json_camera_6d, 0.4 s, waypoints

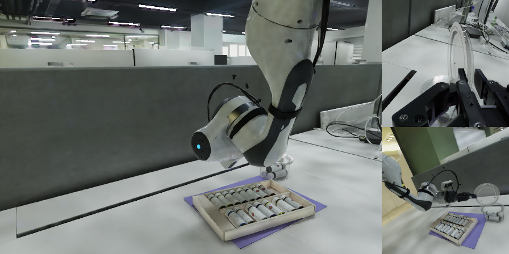R 257 38 834, 69 -3 72, 72 -2 -69, 12. Camera 393, -2 -97 -23
{"arm": {"position": [0.257, 0.038, 0.834], "rotation": [-0.037, -0.999, -0.007, 0.725, -0.022, -0.689], "gripper": 0.012}}

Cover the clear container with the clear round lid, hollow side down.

{"arm": {"position": [0.265, 0.043, 0.846], "rotation": [-0.563, -0.637, 0.526, 0.447, -0.770, -0.455], "gripper": 0.000}}
